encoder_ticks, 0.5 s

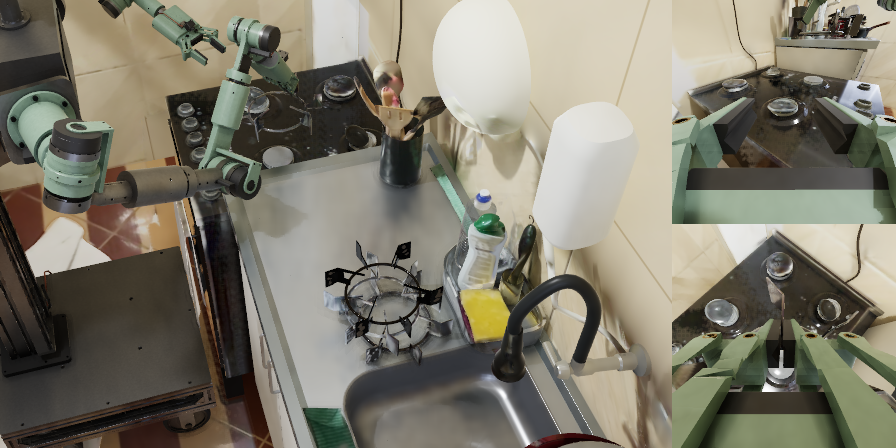R joints 158 -104 -101 -76 18 104 4, 531 61 68, 40 36 -84, 67 -74 0, 3. L joints 107 38 -56 -98 -16 -30 -21, 396 387 -36, 55 -80 -26, -82 -57 -1, 60. Camera 147 -1614 1430, 20 65 -74, 96 -29 0
3845,869,893,1186,2257,3230,2090,3,3269,2482,1407,933,1865,1702,1815,60

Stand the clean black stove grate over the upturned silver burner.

3735,886,807,1242,2263,3064,2099,0,3269,2482,1407,933,1865,1702,1815,60
